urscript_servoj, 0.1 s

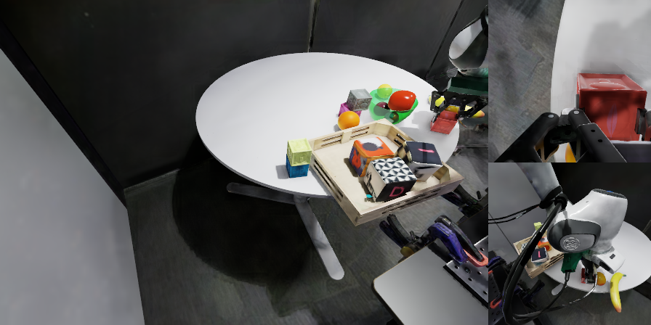R joints -29 34 -4 -124 5 158 18, 459 -303 32, -1 0 -100, 82 58 0, 46. Camera 144 540 546, 66 -25 -71, -43 -90 -8
servoj([-0.5079, 0.5982, -0.0654, -2.1712, 0.0840, 2.7533, 0.3222])
rq_move(123)

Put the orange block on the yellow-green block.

servoj([-0.4993, 0.5210, -0.0753, -2.1896, 0.0760, 2.6966, 0.3332])
rq_move(239)
